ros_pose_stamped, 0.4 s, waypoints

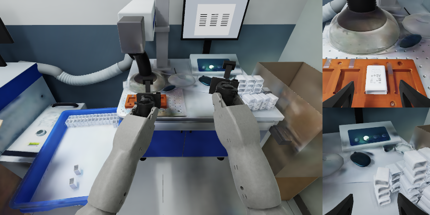R 774 -212 431, 91 -29 -29, -30 -95 0, 55. L 787 116 346, 92 -1 -39, -1 -100 1, 58. Base. Camera 155 61 800, 77 0 -64, 0 -100 0
right_pose: {position: {x: 0.7737, y: -0.2117, z: 0.4311}, orientation: {x: 0.795, y: -0.125, z: 0.587, w: 0.090}}
right_gripper: {position: 0.0552}
left_pose: {position: {x: 0.7873, y: 0.1158, z: 0.3464}, orientation: {x: 0.833, y: -0.002, z: 0.553, w: 0.006}}
left_gripper: {position: 0.0583}
base: {forward: 0.0000, left: 0.0000, turn_left: 0.000}

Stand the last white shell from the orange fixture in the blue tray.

right_pose: {position: {x: 0.7737, y: -0.2116, z: 0.4311}, orientation: {x: 0.795, y: -0.124, z: 0.587, w: 0.090}}
right_gripper: {position: 0.0563}
left_pose: {position: {x: 0.8018, y: 0.1154, z: 0.3326}, orientation: {x: 0.832, y: 0.000, z: 0.555, w: 0.006}}
left_gripper: {position: 0.0601}
